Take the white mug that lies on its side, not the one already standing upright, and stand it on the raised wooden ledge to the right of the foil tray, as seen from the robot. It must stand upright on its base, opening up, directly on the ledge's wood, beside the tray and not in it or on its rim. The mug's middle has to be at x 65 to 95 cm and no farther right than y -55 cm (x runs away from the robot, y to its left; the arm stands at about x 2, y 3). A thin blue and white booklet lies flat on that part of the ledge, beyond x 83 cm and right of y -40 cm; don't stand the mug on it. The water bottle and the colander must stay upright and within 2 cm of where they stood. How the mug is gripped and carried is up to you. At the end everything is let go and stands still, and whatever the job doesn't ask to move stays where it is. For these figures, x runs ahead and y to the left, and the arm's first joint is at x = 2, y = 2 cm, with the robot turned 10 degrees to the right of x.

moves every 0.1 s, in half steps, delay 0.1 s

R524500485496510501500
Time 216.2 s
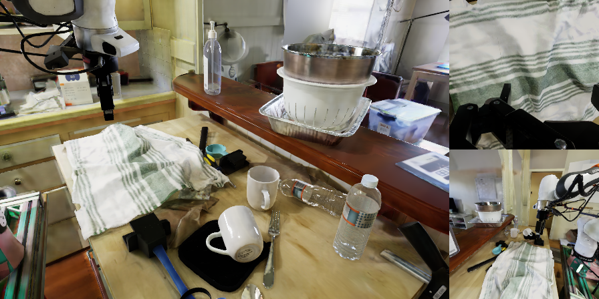C528 R422569421489598518464479591084e339476335

R546502468491520502500
R589506438481544503500
R626508416473562505500
R649512403469574504500
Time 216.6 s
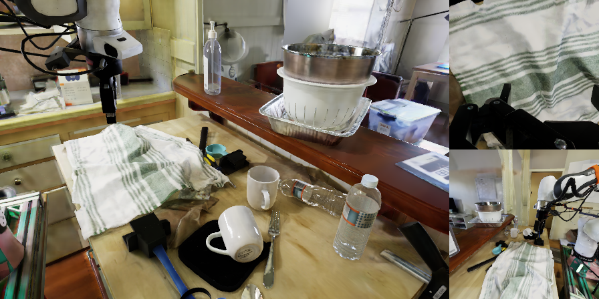C528 R430571414491599515480484597084e341475339

R658516401466580503500
R659524402466582503500
R659528408466582501500
R660534412466582495500
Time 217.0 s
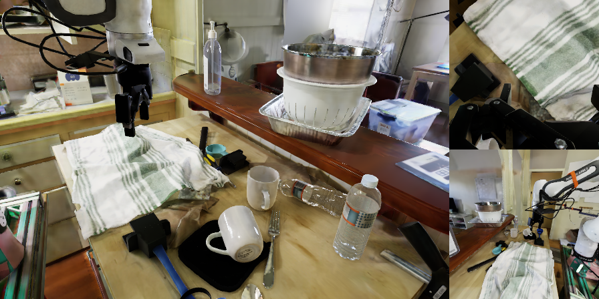C528 R451573398494600502522499598084e350470350

R660538412466580492500
R660542412468580491500
R660544412470582487500
R660550412471582483500
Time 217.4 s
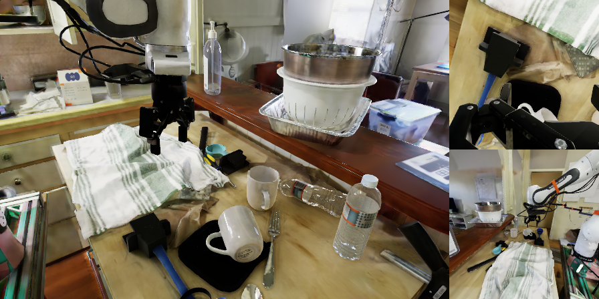C528 R472579383497599488560511579084e368468357

R660556415473580481500
R658564417473580478500
R657572418475580477500
R644576427479568479500
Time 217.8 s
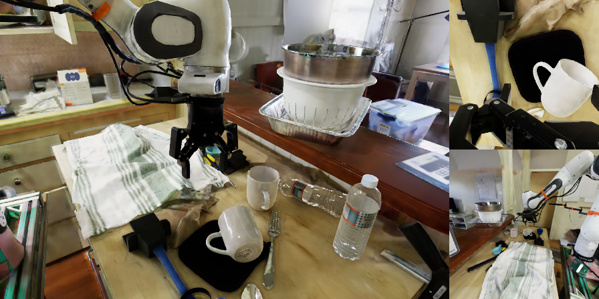C528 R493588369499597475588513546084e388470359

R632580435483554480500
R604568449490534485500
R583556461495518491500
R557532477498508494500
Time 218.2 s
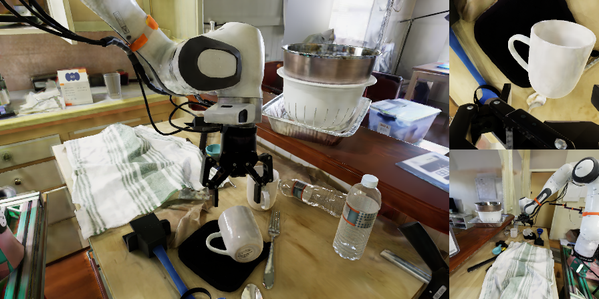C528 R507599361499595469596509525084e405475358

R538512485496504495500
R527498492
R520492493
R516492494
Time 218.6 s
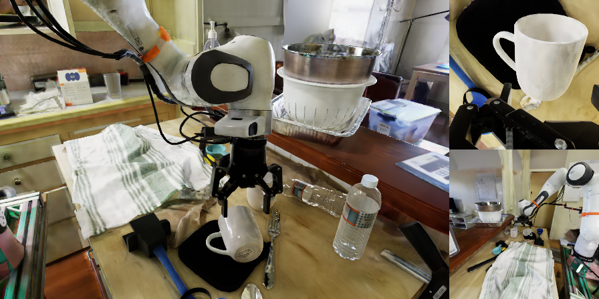C528 R510602360499595469597508524084e409478358

R516494494
R512496495
R507500496
R503502497
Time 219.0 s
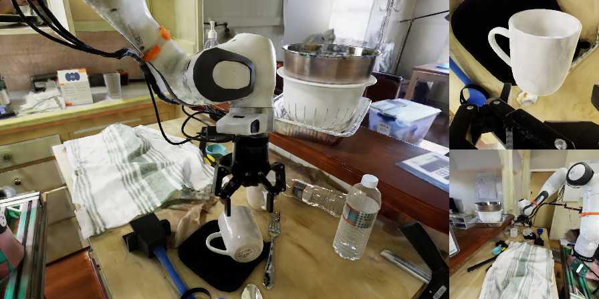C528 R511601359501595468597507524084e410478358

hold
hold
hold
hold
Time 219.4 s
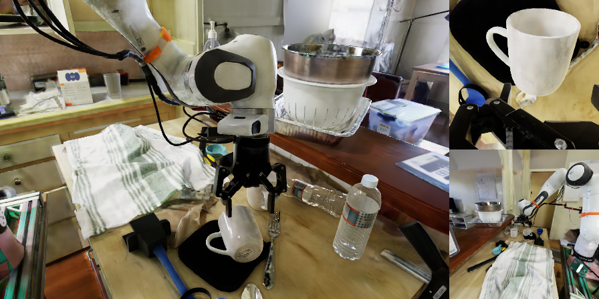C528 R512601359501595467597507523084e411478358

hold
R490516501
R481534503503500500500
R480554504
R481562506
R486554505504502499500
R488548505
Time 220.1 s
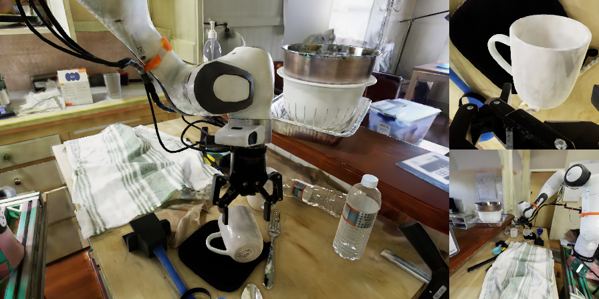C528 R510608359499595468597508523084e413480358

R491540505
R492534507
R492530507
R492526507
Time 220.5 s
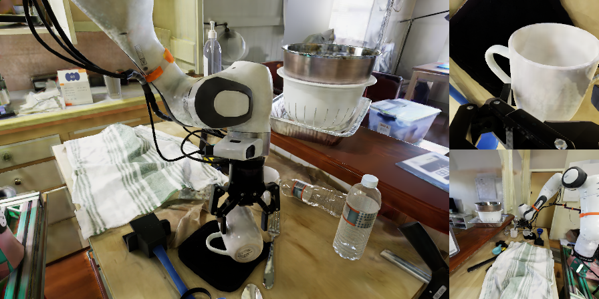C528 R509614359499595468597509522084e416481358

R492520507
R494520508
R494520508
R494522508
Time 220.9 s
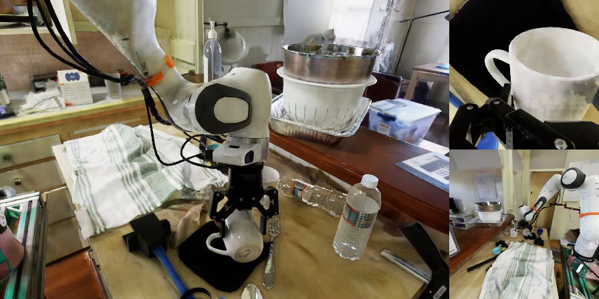C528 R509616359499595468597509522084e417482358

R495518507502498496460
R495512507502498496460
R495508507502498496460
R495506507502498496460
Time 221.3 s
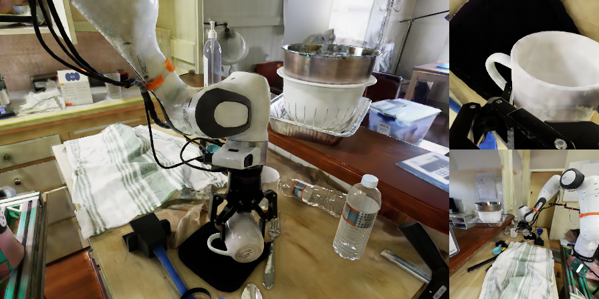C528 R509617359499595468597509522081e418483358

R495506507502498496460
R495506507503498497460
R495504507
R494504505
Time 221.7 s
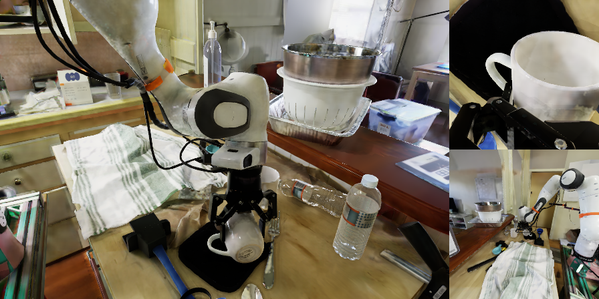C528 R509618359499595468597508522081e418483358

R494504505
R494504505
R494504505
R494502505
R494502505
R494502505
R494502505
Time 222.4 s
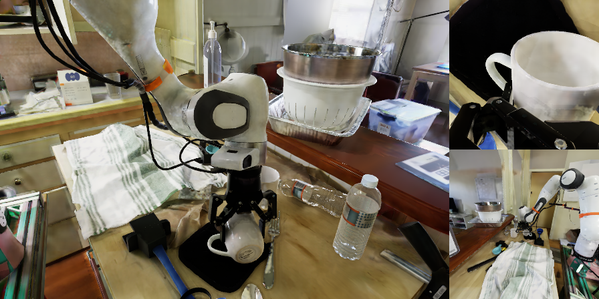C528 R509618359500595468597507522081e417482358

R494502505
R494502505
R494502505
R497478505
R498454504
R509416508505506490490
R519380507508512482490
R529368512514520474490
R532372512519526467490
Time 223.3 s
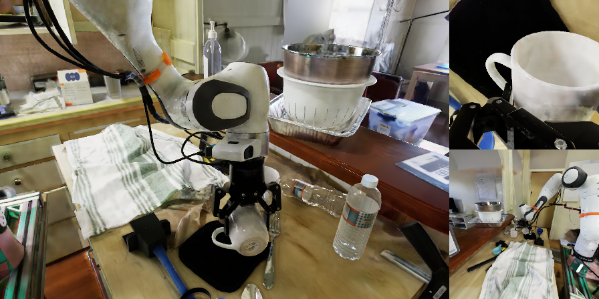C528 R513608360506595471598500519081e413480358

R533390513522530465490
R533406513524532463490
R537418515526532463490
R544422517529532464490
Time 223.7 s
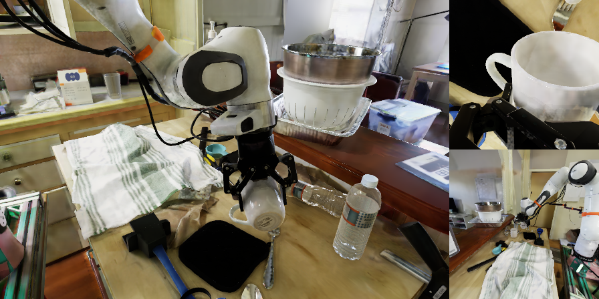C528 R521595363521595479598479504081e406476357

R548426519532532467490
R553426518532532467490
R557428516533532468490
R560428517533530468490
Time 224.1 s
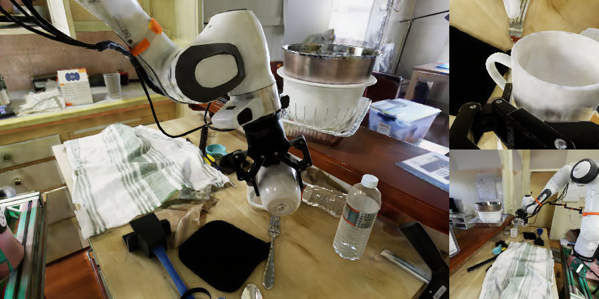C528 R530587366536593489592463485081e404475357

R563430517536530468490
R567430516537530470490
R573432516539530471490
R578436516540528473490
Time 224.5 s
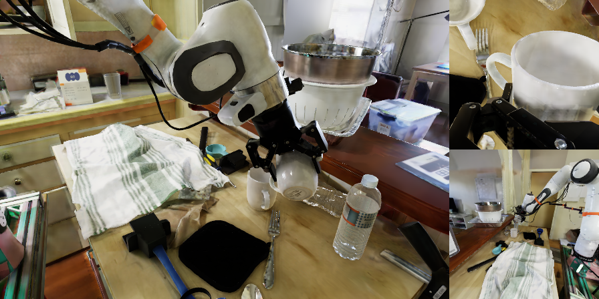C528 R539579369549587499582454465081e404475357

R585440518543528473490
R591444521543526473490
R593446524544524474490
R596448525544522474490
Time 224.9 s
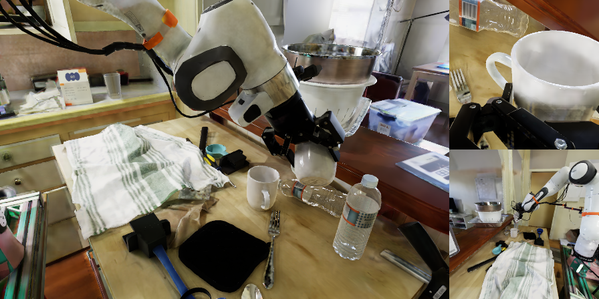C528 R549573372561579508569453445081e408477356

R599448525544520474490
R601446523545518476490
R602448522547518475490
R605448522548516476490
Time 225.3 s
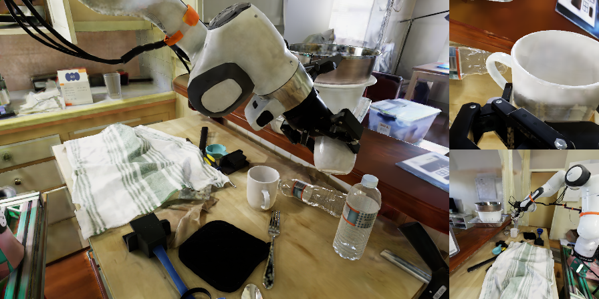C528 R560568376571569518557460428081e415481352

R608450520550516478490
R611450520552514478490
R614452520554514477490
R615454519557512477490
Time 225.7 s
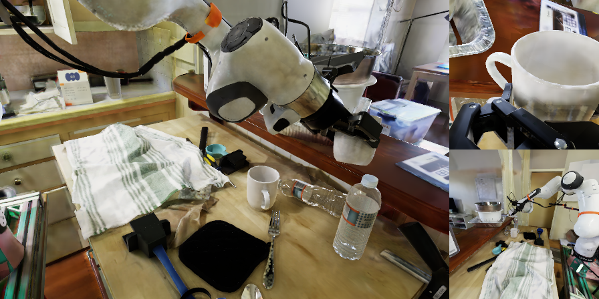C528 R571564380578557526548473417081e424489344

R617464517557512477490
R620470515558512478490
R609496508548510482490
R595512502535508485490
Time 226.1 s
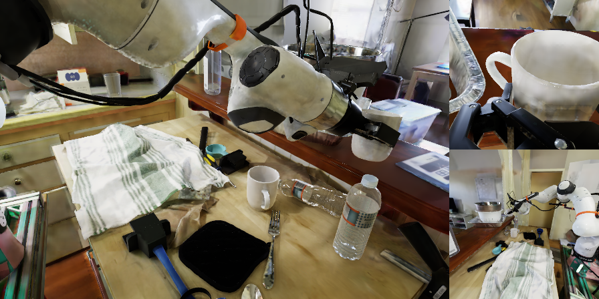C528 R583565385583544535543491410081e434503335

R580520494523506487490
R567514494516504488490
R555496496514502488490
R543486497509502489490
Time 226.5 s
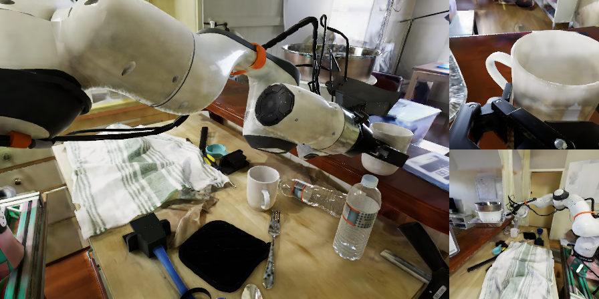C528 R590574385584539537541499409081e441516331

R533486498506502489490
R526492496503502492490
R522496494503502495490
R519498494
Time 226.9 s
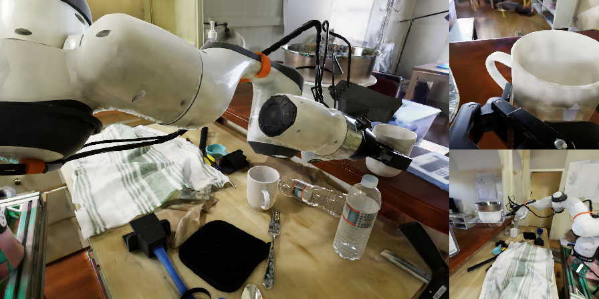C528 R592574386586536537540499408081e443521330

R517504493
R516510494
R516516494
R516516494
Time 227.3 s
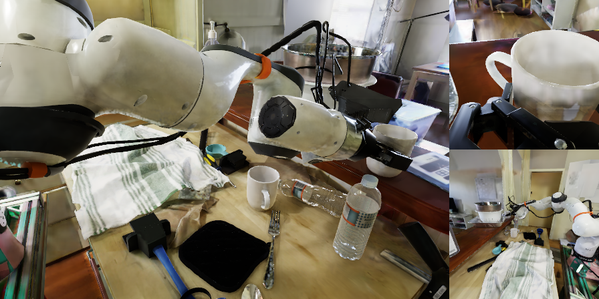C528 R593574386586535537540499408081e443522330

R515516492
R515516492
R513516494
R513516494
